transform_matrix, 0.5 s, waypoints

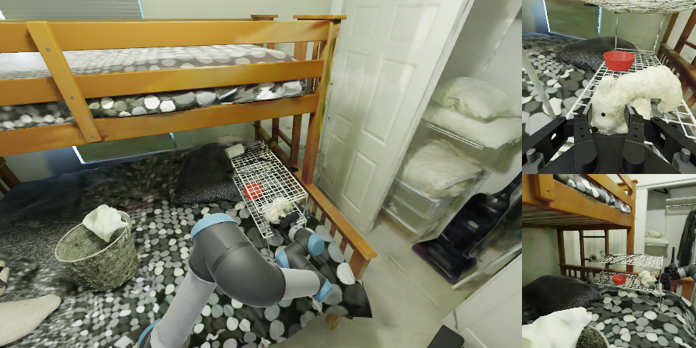R 710 67 227, 44 81 -39, 90 -43 11, 45. Camera 29 -232 1075, 70 40 -60, 49 -87 0
matrix: 0.081 0.896 0.438 0.710 0.400 -0.431 0.809 0.067 0.913 0.109 -0.393 0.227; gripper: 0.045

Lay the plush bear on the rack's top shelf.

matrix: 0.122 0.839 0.530 0.661 0.377 -0.533 0.758 0.030 0.918 0.107 -0.381 0.278; gripper: 0.006
